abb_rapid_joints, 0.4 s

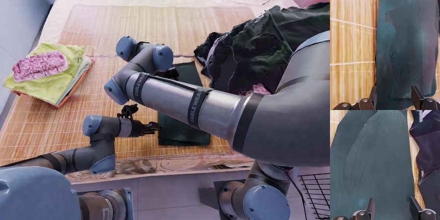R joints -40 -113 -92 -88 62 53, 536 -72 147, 14 -57 -81, 0 -82 57, 52. L joints -83 -93 -155 -18 45 2, 320 18 54, 14 -70 -70, 1 -71 71, 52. Camera 77 7 754, 45 -5 -89, -7 -100 2
T_ROB_R: MoveAbsJ [-40.1,-112.8,-91.6,-88.3,62.0,52.9], vmax, fine, tool0;
T_ROB_R: g_MoveTo 52.1;
T_ROB_L: MoveAbsJ [-82.9,-92.9,-155.1,-18.1,44.6,1.7], vmax, fine, tool0;
T_ROB_L: g_MoveTo 51.9;

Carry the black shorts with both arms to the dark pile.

T_ROB_R: MoveAbsJ [-42.2,-107.1,-94.5,-86.0,63.8,49.6], vmax, fine, tool0;
T_ROB_R: g_MoveTo 52.5;
T_ROB_L: MoveAbsJ [-81.7,-89.1,-154.8,-23.4,44.5,3.4], vmax, fine, tool0;
T_ROB_L: g_MoveTo 52.5;
